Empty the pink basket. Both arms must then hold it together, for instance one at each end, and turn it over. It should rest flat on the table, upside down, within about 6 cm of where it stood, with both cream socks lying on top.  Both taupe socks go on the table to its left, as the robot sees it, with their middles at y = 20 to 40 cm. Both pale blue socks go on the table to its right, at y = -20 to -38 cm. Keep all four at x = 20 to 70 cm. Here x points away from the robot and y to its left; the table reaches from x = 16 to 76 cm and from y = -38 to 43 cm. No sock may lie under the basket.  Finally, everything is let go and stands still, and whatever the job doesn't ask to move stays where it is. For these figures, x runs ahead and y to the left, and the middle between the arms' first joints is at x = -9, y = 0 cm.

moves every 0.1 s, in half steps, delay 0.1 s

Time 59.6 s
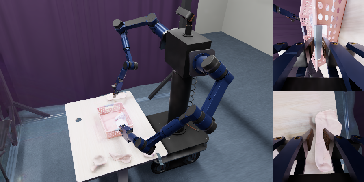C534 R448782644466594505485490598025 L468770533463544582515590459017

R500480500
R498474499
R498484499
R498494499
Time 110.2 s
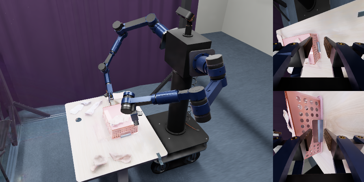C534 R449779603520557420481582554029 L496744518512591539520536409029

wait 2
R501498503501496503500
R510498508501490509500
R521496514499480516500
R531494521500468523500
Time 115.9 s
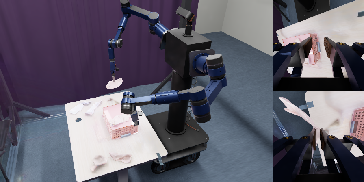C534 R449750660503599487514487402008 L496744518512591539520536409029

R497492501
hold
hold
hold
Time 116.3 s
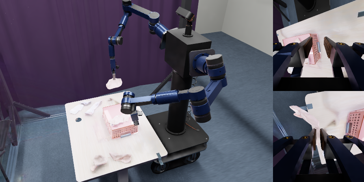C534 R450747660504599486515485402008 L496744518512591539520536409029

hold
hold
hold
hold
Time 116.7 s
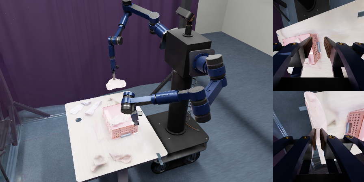C534 R450747660504599486515485402008 L496744518512591539520536409029

R498500493
R488500473497498501492
R479500446497496501492
R473498419496494499492
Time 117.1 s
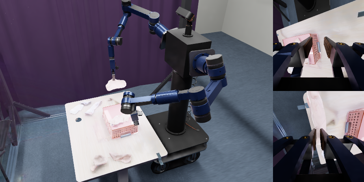C534 R448747656504599485516485402008 L496744518512591539520536409029

R472496393496492499492
R474494373496492501492
R485490355494490500492
R497484344494490498492
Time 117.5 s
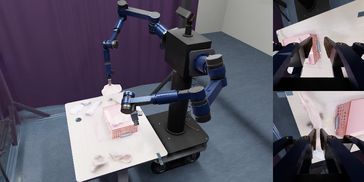C534 R442746632505598482521482404008 L496744518512591539520536409029

R512482339496490499492
R526480340496488501492
R543480346496488501492
R545478363496490501492
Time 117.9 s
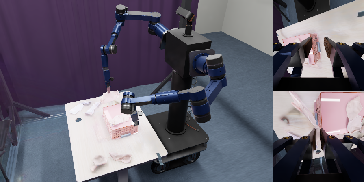C534 R445742598507598479527478406008 L496744518512591539520536409029

R551480378496490501492
R551484403498492499492
R540488429500494500492
R525494458
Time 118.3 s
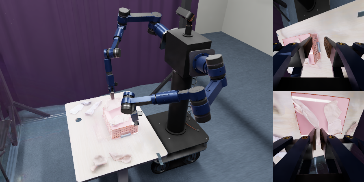C534 R454738575508597478533476409008 L496744518512591539520536409029

R509498486
hold
hold
hold
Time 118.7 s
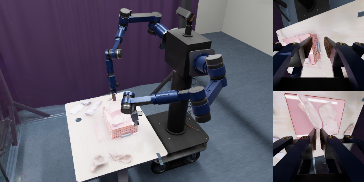C534 R456738572508597478534476409008 L496744518512591539520536409029

hold
hold
hold
hold
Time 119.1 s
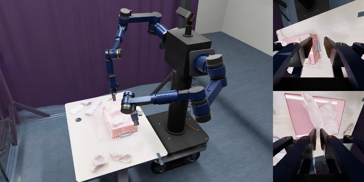C534 R456738572508597478534476409008 L496744518512591539520536409029

R494528513
R478594545
R472640573
R485616567
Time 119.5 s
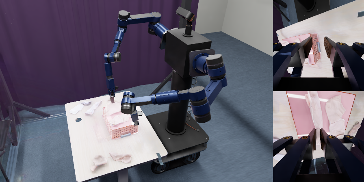C534 R452750577507597477534476409008 L496744518512591539520536409029

R497550533
R499510508
hold
hold
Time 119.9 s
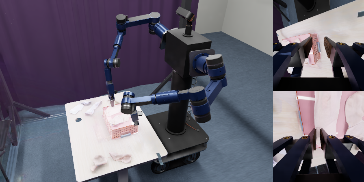C534 R451761584508597478533477409008 L496744518512591539520536409029

hold
R500498500498498499523
R498496499498498499523
R500492500500500500518
R500486500
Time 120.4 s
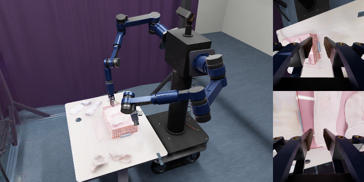C534 R451760584508597477534476409028 L496744518512591539520536409029

R500478500
R500474500
R498484499
R498496499
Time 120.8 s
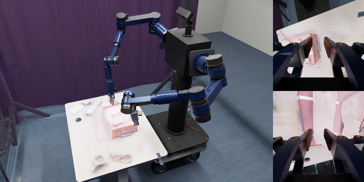C534 R451756584508597477534476409029 L496744518512591539520536409029

hold
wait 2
R495494513
R483482549
R474468588
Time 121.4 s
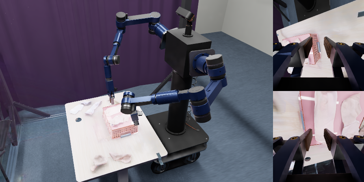C534 R450755587508597477534476409029 L496744518512591539520536409029

R473458613
R481456622
R492464603
R498476567
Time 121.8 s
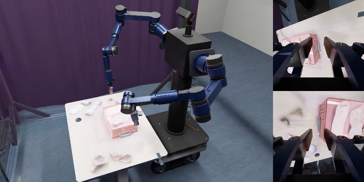C534 R447747610508597477534476409029 L496744518512591539520536409029

R495490528
R498498506
hold
hold
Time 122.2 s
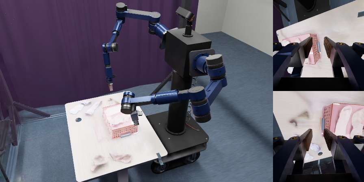C534 R446745616508597477534476409029 L496744518512591539520536409029

hold
hold
hold
hold
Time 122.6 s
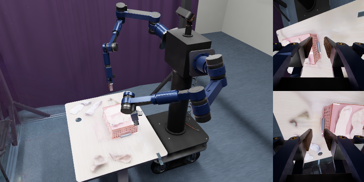C534 R446745616508597477534476409029 L496744518512591539520536409029

hold
hold
hold
hold
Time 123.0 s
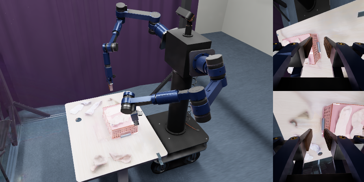C534 R446745616508597477534476409029 L496744518512591539520536409029

hold
hold
hold
hold
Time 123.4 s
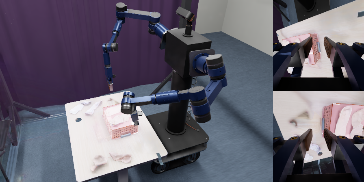C534 R446745616508597477534476409029 L496744518512591539520536409029

done
